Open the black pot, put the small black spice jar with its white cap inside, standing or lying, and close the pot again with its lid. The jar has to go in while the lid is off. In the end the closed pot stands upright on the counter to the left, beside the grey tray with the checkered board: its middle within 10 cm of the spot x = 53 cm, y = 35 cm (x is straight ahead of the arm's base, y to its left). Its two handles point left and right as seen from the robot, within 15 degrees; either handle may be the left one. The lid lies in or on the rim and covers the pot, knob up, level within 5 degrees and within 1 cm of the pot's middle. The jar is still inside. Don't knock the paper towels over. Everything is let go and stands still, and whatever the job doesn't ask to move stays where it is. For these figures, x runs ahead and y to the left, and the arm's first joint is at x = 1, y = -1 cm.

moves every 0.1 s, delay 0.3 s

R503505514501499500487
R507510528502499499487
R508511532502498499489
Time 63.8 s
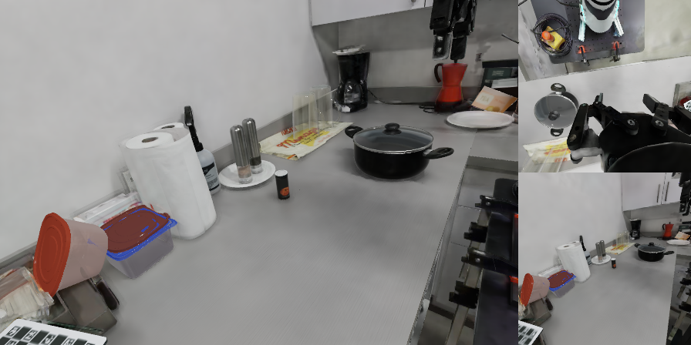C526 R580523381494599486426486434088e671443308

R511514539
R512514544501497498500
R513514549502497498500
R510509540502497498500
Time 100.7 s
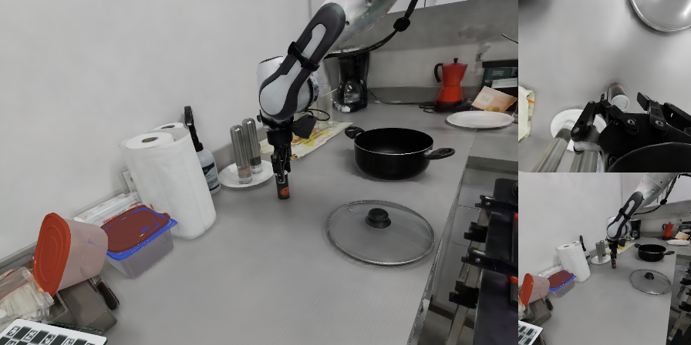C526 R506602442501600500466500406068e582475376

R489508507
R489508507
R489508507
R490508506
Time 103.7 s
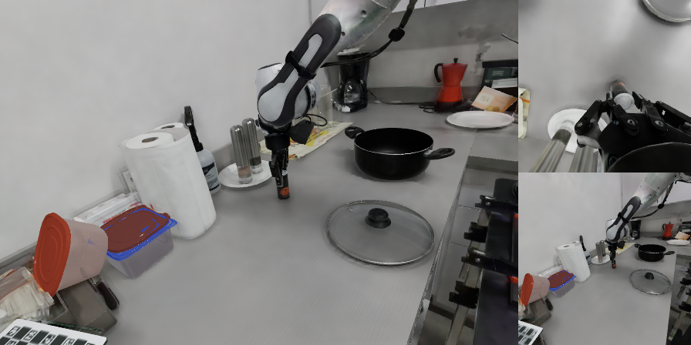C526 R503605444500600500466500406044e581478378

R500500501500500500460
hold
hold
hold
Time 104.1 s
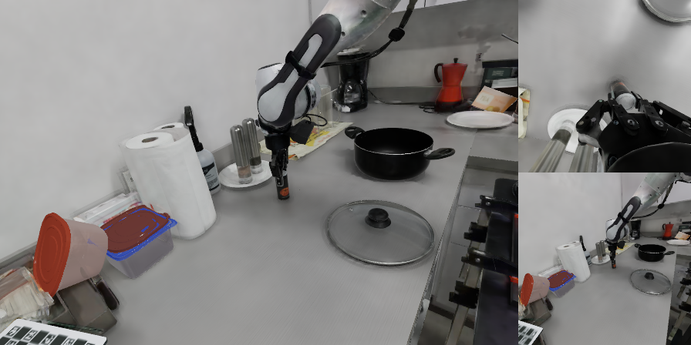C526 R503605444499600500466500406041e581478378

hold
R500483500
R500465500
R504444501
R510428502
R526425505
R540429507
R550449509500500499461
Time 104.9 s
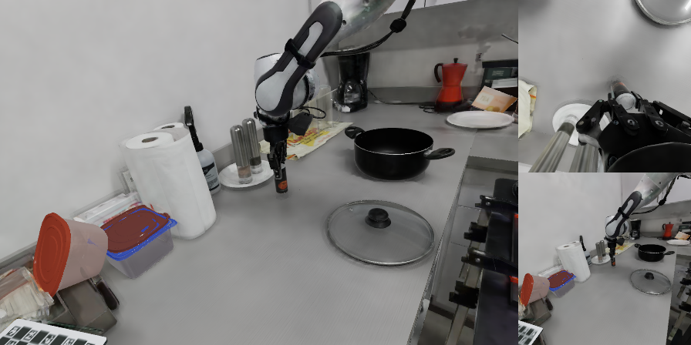C526 R502596444499600500466500406041e583474377

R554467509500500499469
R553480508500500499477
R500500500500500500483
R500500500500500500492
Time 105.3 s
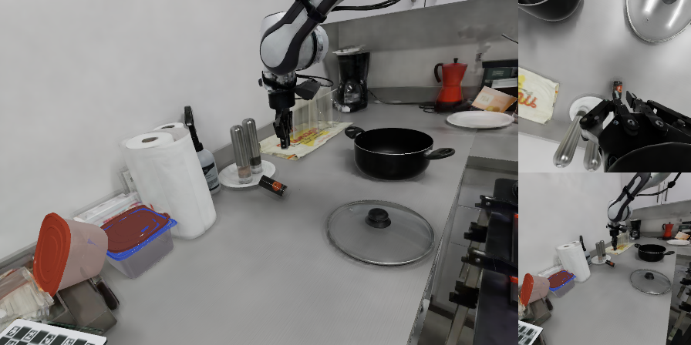C526 R511576448498600500466499406020e591462374

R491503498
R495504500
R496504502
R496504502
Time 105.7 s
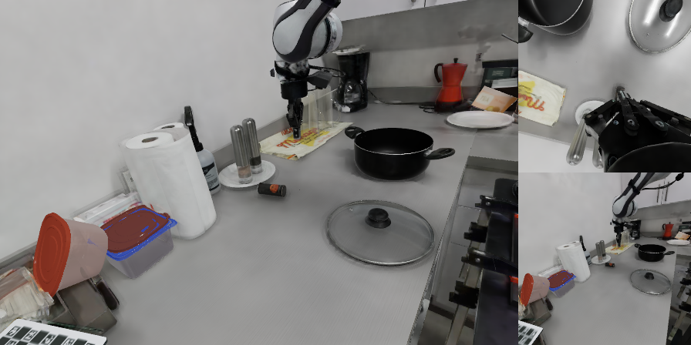C526 R518572449498600499467499406000e596457373

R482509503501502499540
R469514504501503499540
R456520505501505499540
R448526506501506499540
